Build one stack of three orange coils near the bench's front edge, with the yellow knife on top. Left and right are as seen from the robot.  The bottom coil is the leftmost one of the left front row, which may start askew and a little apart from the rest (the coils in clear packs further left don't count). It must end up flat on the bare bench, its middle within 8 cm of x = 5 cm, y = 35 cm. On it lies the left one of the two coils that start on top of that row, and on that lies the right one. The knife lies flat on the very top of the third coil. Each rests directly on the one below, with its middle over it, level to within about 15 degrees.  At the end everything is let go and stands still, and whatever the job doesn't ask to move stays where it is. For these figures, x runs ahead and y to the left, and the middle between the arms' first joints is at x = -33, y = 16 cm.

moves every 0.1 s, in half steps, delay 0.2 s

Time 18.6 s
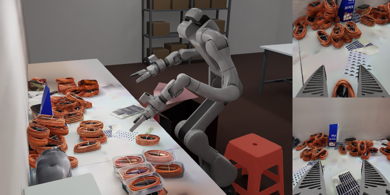C520 R476663775412538471468500595119e634611809 L472705665433573511514499599098e609645647

L353466496e359472479
L355468494499500502494
L355464496
L387468500
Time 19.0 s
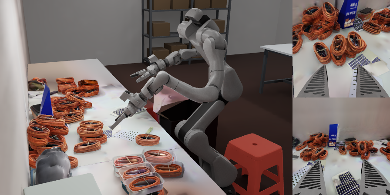C520 R476663775412538471468500595119e634611809 L444701666433574511516499599090e582643644

L420472499501502504500
L460486500
L484492496
hold
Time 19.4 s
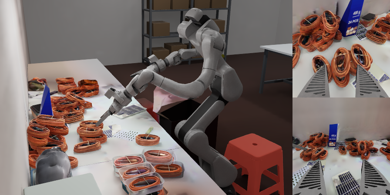C520 R476663775412538471468500595119e634611809 L428697666432572512516499599088e567638644

hold
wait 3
L490514503
L480526503500498500500
L464544506
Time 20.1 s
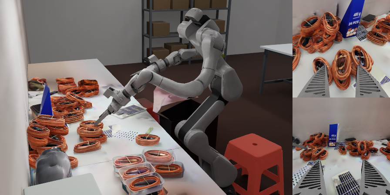C520 R476663775412538471468500595119e634611809 L426699666432572512516499599088e564637645

L451556506
L456550505
L464538504
L473530503
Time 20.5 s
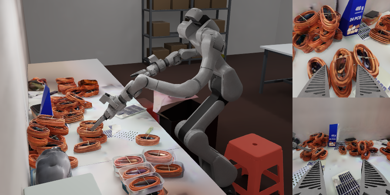C520 R476663775412538471468500595119e634611809 L419709667432573511516499599088e559636647

L476528502
L480520501
L487512502
L493504502500498500463
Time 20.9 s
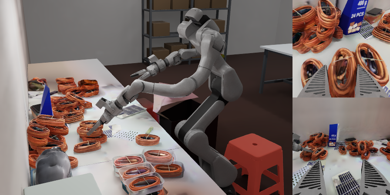C520 R476663775412538471468500595119e634611809 L415715668432572511516499599088e555635650

L497500501500498500463
L499500497500498500480
L499500496500498500483
L501502496500500500483
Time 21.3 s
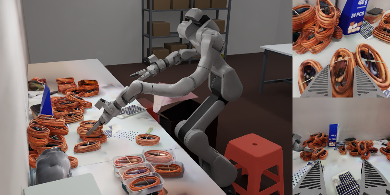C520 R476663775412538471468500595119e634611809 L414715669432572511515499599068e554635650

L501502496500500500484
hold
hold
hold
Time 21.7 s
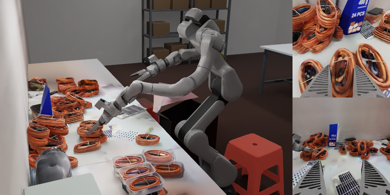C520 R476663775412538471468500595119e634611809 L414715668432572511515499599068e554635650

hold
L507486498
L511474498
L529448498
L542432496
L572448494499498497490
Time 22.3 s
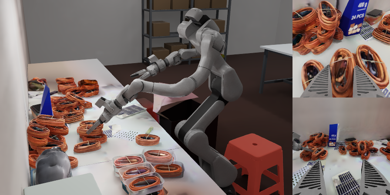C520 R476663775412538471468500595119e634611809 L416709668431572511515499599068e558636648

L598472495
L623504500501498498490
L637520498501496498490
L646532502499496496490
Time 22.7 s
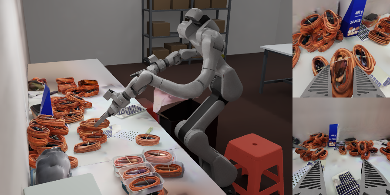C520 R476663775412538471468500595119e634611809 L435700665430571509513499599068e575642646

L648532502499496496490
L648530502
L647530504501498496490e647494500
L645528506501496496490e650478503
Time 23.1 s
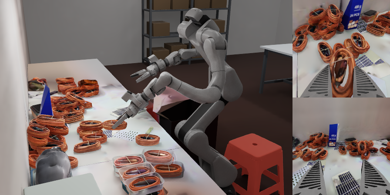C520 R476663775412538471468500595119e634611809 L459703663431572506509500600068e598646646

L644528501
L641526504501498498490
L637526509503498499490
L602522511
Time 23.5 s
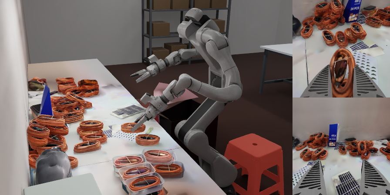C520 R476663775412538471468500595119e634611809 L485706661430572504506500600068e624642648

L572520511
L533508508
L513504505
hold
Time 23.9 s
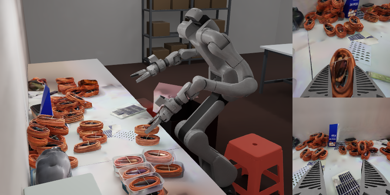C520 R476663775412538471468500595119e634611809 L500709662431572505505499600068e641635651

hold
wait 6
L498510499
L496520499500504500490
L498528499
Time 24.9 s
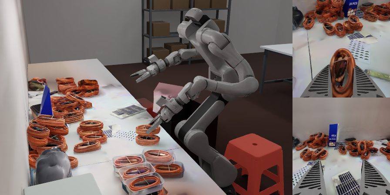C520 R476663775412538471468500595119e634611809 L500709662431572504506499600068e642634651

L499526497
L498518499
L500512500
L500506500
